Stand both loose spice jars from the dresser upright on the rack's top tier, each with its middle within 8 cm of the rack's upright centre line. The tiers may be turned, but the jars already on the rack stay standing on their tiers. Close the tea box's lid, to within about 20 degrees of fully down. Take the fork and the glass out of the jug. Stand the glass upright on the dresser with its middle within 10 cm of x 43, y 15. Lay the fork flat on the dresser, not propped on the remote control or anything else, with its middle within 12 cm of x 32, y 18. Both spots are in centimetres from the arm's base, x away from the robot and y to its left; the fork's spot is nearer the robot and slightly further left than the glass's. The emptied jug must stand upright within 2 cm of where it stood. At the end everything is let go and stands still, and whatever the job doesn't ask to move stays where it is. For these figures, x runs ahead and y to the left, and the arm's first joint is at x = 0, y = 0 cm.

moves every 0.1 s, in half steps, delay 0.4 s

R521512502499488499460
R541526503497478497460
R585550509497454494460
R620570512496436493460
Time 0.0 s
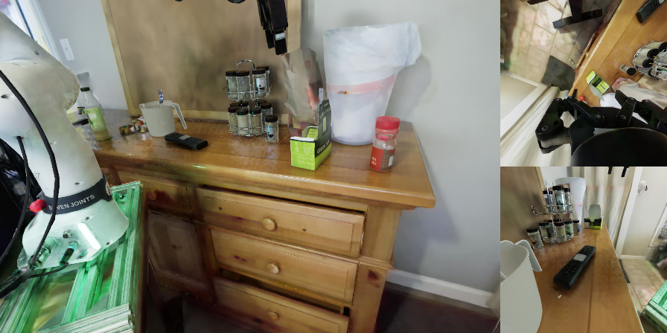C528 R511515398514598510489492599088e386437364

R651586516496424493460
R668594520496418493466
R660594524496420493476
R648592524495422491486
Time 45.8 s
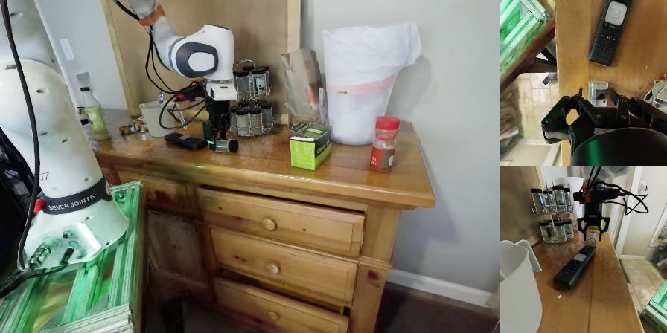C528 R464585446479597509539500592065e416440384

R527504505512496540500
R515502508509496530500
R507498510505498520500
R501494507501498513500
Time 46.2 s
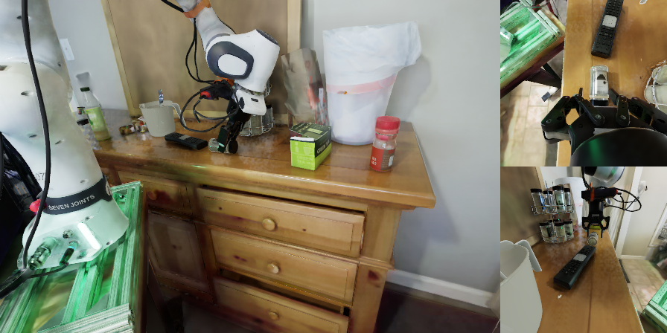C528 R471585442453586520539500592065e428444385

R498492504500498508500
R497490503498498507500
R496490501498498507500
R499492501
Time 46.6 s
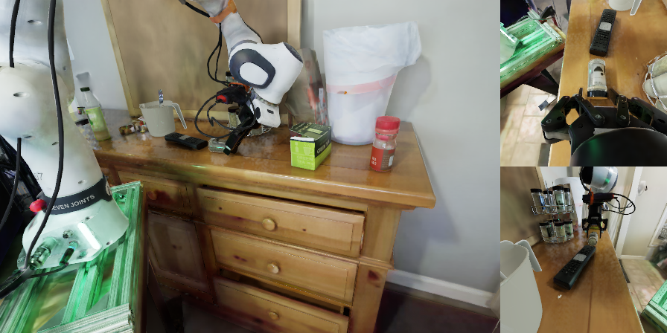C528 R474587442445580523539500592065e436449386

hold
hold
hold
hold
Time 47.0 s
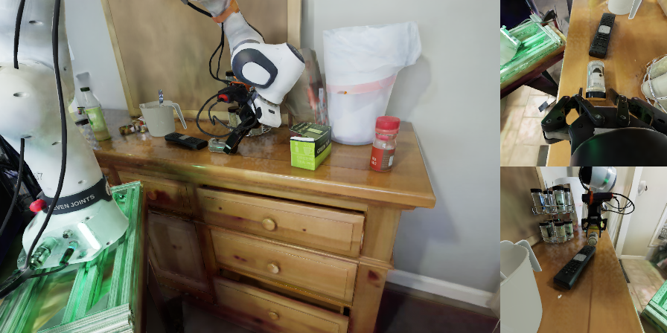C528 R473585443443579523538500593065e437449386

hold
hold
hold
hold
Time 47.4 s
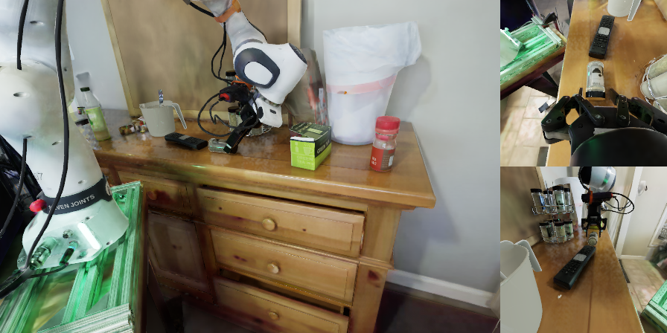C528 R473585443442578523538500593065e437449387

R502500496
R502500496
R502500496499500499460
R500500497499500499460
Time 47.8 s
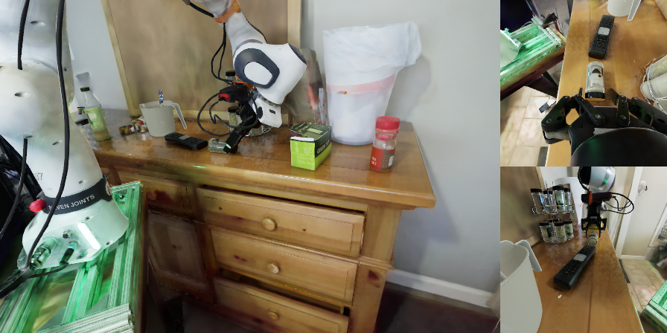C528 R473585443442578523538501593065e437450387

R500500497499500499460
R500500497499500499460
R500500500501500499460
R500500500501500499460
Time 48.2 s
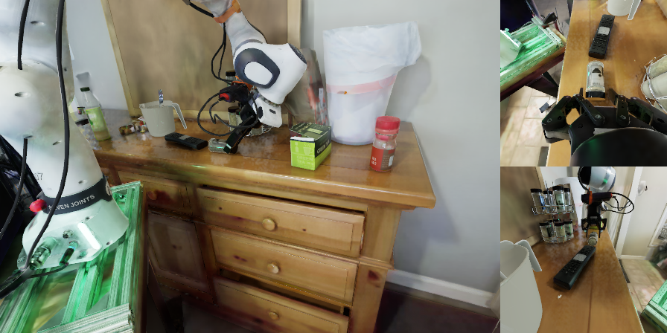C528 R473585443442578523538502593052e437450387

R500500500501500499460
hold
hold
hold
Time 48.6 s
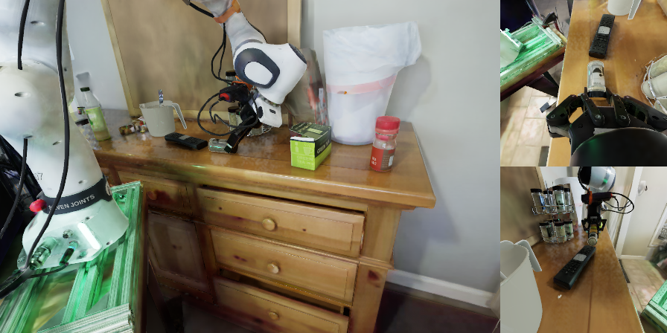C528 R473585443442578522538502593044e437449387

hold
R500476500
R500452500
R496422501499500496490
R487400501
R467372509492498486490
R450354516487498474490
R434340526482496465490
R422332528480496461490
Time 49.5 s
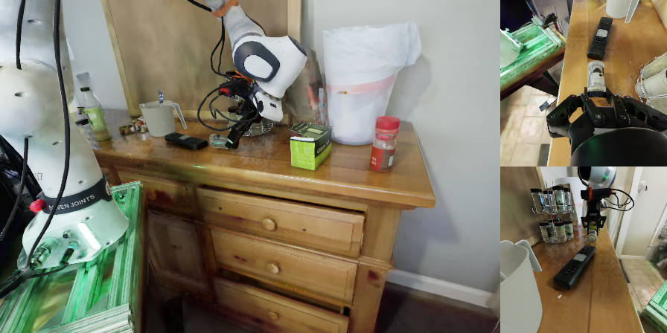C528 R475578444444579523538500593044e431446385

R425334534479498457490
R433340537479498454490
R451352553478498450490
R466364572478498447490
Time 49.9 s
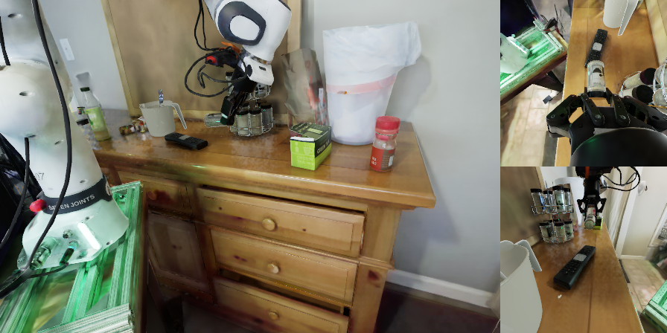C528 R470557449456588517536500593044e414440379

R487382599477498445490
R506396622477498445490
R525416640475496444490
R539430652474496439490
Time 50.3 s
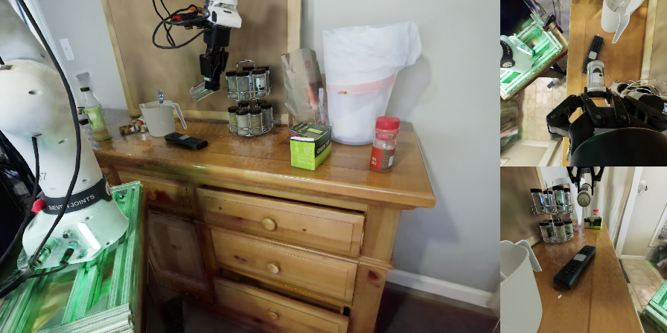C528 R463536456478597508534500594044e395437373

R548458644474496437490
R551478632474498434490
R552502607477498434490
R550518587477498434490
